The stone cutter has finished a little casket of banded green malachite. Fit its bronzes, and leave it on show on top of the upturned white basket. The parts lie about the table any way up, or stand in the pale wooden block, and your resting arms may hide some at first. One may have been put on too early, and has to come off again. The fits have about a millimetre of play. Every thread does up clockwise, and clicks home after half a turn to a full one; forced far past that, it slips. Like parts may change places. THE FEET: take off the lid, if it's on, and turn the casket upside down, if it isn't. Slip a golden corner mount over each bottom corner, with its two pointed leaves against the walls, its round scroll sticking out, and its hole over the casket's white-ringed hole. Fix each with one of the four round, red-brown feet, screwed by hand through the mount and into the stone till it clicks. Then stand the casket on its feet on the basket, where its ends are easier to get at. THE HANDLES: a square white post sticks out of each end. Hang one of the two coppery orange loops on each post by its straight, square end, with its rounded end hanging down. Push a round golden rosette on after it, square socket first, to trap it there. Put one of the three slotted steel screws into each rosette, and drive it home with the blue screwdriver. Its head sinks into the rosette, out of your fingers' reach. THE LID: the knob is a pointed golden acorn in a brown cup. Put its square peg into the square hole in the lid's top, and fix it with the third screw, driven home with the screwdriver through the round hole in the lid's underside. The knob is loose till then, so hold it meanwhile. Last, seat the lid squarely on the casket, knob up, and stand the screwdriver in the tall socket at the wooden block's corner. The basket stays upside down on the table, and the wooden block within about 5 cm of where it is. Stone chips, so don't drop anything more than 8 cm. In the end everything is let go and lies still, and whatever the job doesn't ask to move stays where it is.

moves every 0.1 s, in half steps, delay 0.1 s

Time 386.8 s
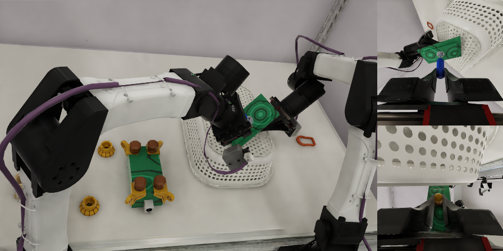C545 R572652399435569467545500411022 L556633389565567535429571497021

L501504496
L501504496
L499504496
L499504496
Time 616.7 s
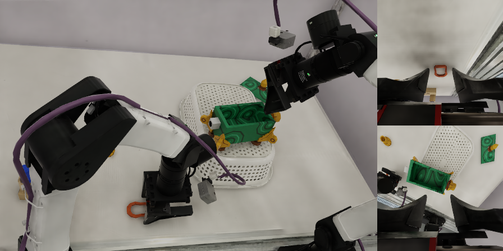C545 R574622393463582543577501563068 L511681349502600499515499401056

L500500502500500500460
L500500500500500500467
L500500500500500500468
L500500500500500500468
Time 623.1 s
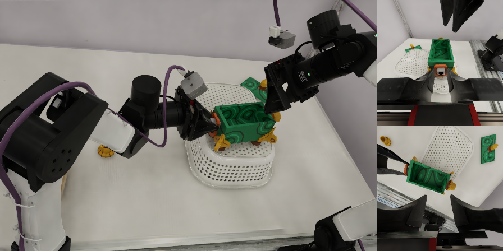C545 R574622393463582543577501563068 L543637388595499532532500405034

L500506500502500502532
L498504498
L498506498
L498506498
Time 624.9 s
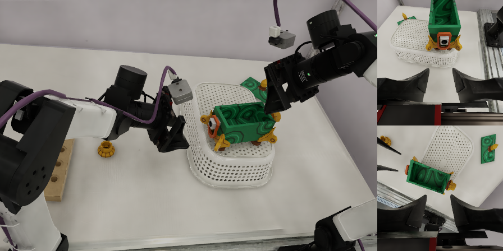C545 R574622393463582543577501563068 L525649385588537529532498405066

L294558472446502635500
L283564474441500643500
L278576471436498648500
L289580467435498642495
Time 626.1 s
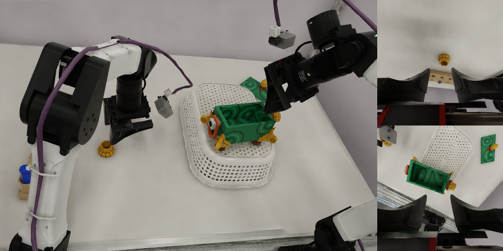C545 R574622393463582543577501563068 L483668393502600505534504406062

L484514471487498504500
L484514471487500504500
L484514471487498504500
L486512474488498502500
L487506478490498502500
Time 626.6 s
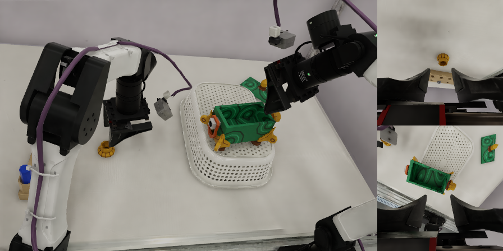C545 R574622393463582543577501563068 L482669392502600503534502406062

L490504484492498501500
L492502487494500501500
L498502490
L499502494
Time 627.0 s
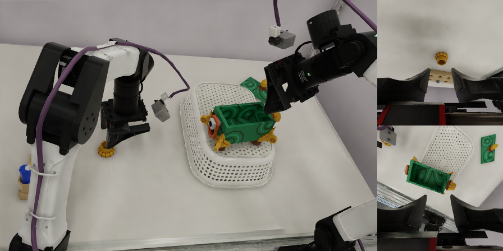C545 R574622393463582543577501563068 L481669390501600501535500406062

hold
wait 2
L502500500500486500500
L502502500500472500500
L502506500500448498500
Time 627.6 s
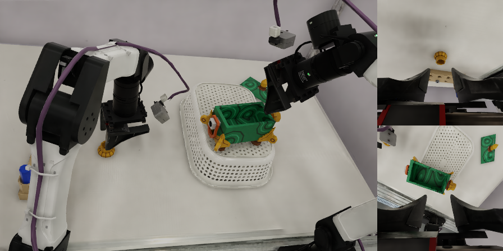C545 R574622393463582543577501563068 L481670389500600499536499407062

L499510504502428498500
L498510510504418499500
L501508518507416497500
L504512525510432498500
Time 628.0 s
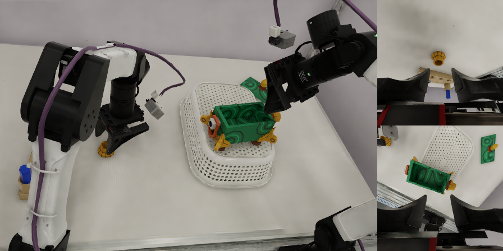C545 R574622393463582543577501563068 L479673387499600496563497422062

L505516533513450496500
L507522531513470496500
L508528530512484498500
L507526519509490497500
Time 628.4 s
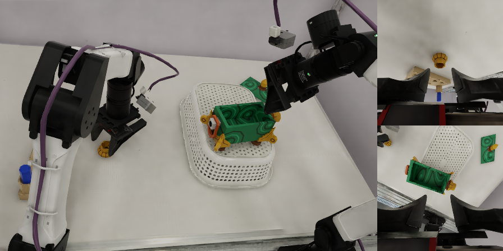C545 R574622393463582543577501563068 L479676389500600497575498434062

L506522511504494499500
L506512511504494499500
L506506513506494499500
L506504515508494499500
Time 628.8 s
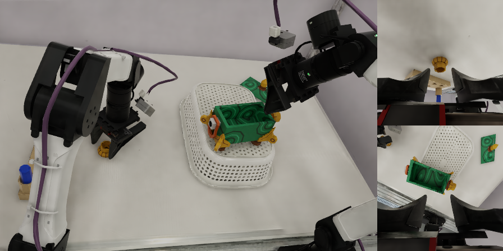C545 R574622393463582543577501563068 L479678388500600496576498434062

L506502515508494499500
L506502515506494499500
L506500515507494497500
L506500513507494497500
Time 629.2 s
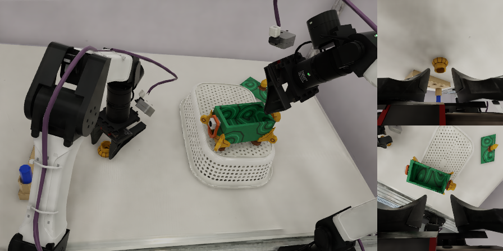C545 R574622393463582543577501563068 L479679389500600497576498435062

L504500511506496499500
L503500509
hold
hold
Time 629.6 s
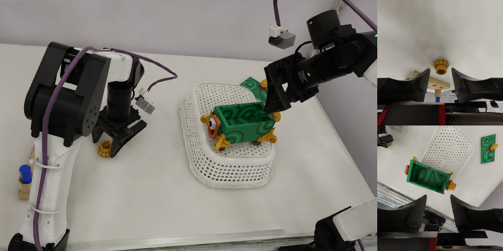C545 R574622393463582543577501563068 L479679390501600499577499437062

hold
hold
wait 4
L500498498498502500460
L500498498498502500460
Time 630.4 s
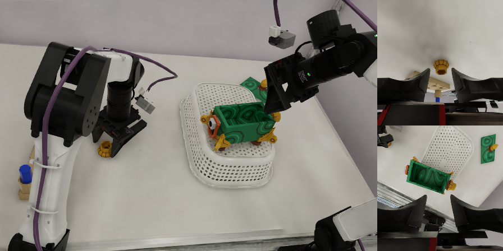C545 R574622393463582543577501563068 L479679390501600500578499437051

L500498498498502500460
L498500498500500500472
L498500498500500500472
L498500498500500500472
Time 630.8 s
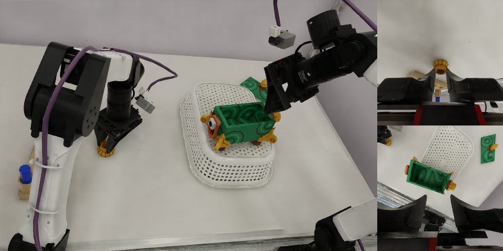C545 R574622393463582543577501563068 L479679390501600499578499437029

L501486494498502500490
L504472490494502497490
L526446502507506483490
L548420518521510467490
L590394530548520439490
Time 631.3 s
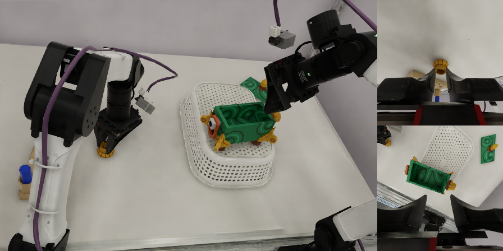C545 R574622393463582543577501563068 L481677389504600498577496437029

L623370540570530416490
L639362528580534401490
L648362525585538398490
L649362521585540398490
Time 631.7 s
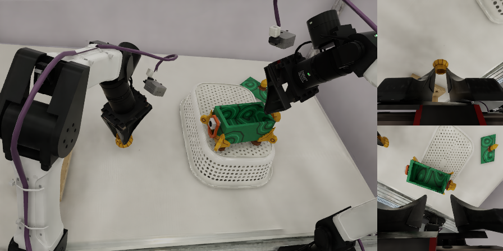C545 R574622393463582543577501563068 L494662389541588524568488428029

L647358519587542398490
L645340515593542395490
L642320510598542394490
L632322494595540395490
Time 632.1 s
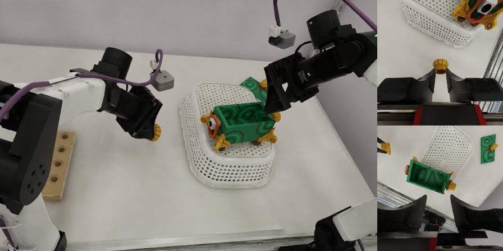C545 R574622393463582543577501563068 L509652387572558538554488417029

L624324481595540397490
L617370478576532415490
L613410475559526430490
L602448480538522449490
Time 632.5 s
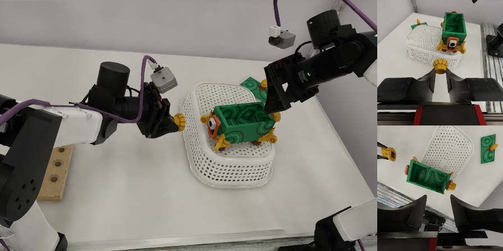C545 R574622393463582543577501563068 L524641387590516540541496409029

L585480485521518469490
L552472494515512480490
L523454506519504485490
L511448508518500487490
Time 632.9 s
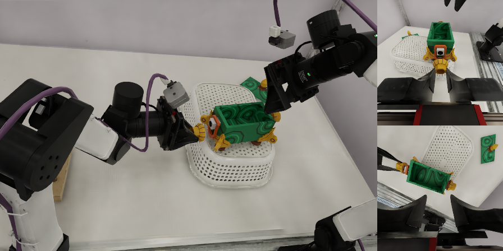C545 R574622393463582543577501563068 L533644384594507533533495406029

L509454507516500488490
L507460505514500490490
L507462505513500492490
L508468503511502494490
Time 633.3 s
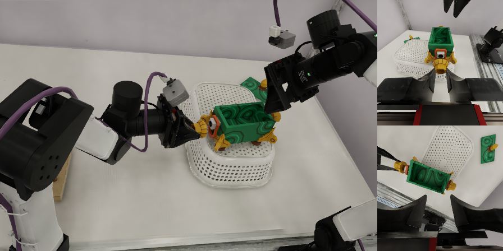C545 R574622393463582543577501563068 L534642384594504533533497406029

L508474503509502495490
L506478503507502497490
L504482503507500497490
L502486502
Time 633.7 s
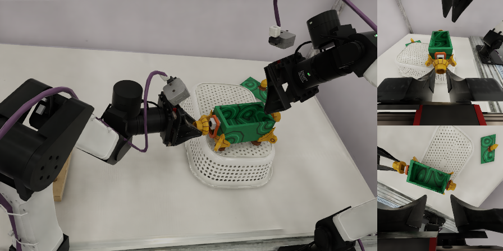C545 R574622393463582543577501563068 L534640384595502533533498405029

L500492502
hold
hold
hold
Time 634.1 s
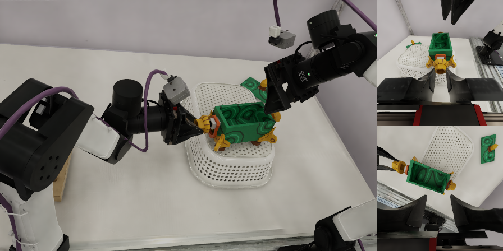C545 R574622393463582543577501563068 L535638385595500532532500405029

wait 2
L504500503
L507500505
L514502504
L515506504
L512512502
L507516505
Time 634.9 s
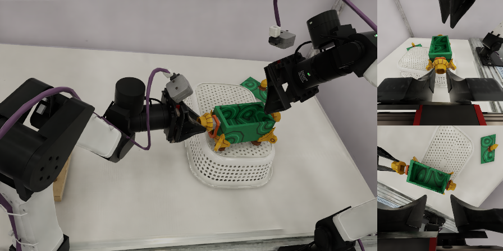C545 R574622393463582543577501563068 L536636384595499531531501405029

L503520507
L501518506
L501520504
L503520505
L503518505
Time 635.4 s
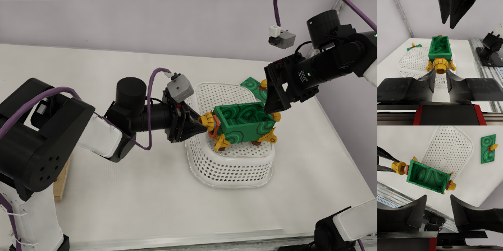C545 R574622393463582543577501563068 L536637385595499532532501405029

L502514502
L500506500
hold
hold
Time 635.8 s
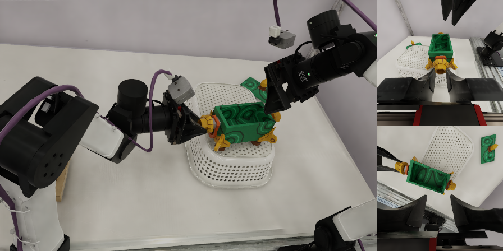C545 R574622393463582543577501563068 L537639385595500533533500405029

hold
L502500500
hold
L506500503
L510500504
L512500504
L510500504
L506498503
L504500503
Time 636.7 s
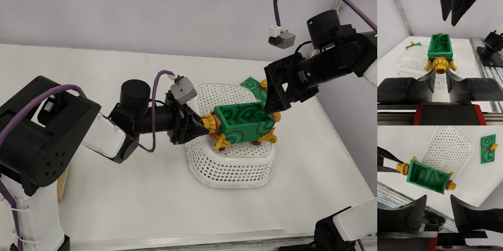C545 R574622393463582543577501563068 L538639385595500532532500405029

hold
hold
hold
L503498505
L503500505
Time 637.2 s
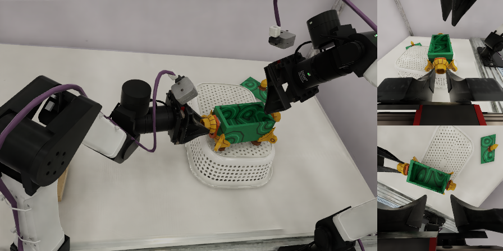C545 R574622393463582543577501563068 L538639386595500533533500405029

L505500505
L508500503
L508500503
L508500503
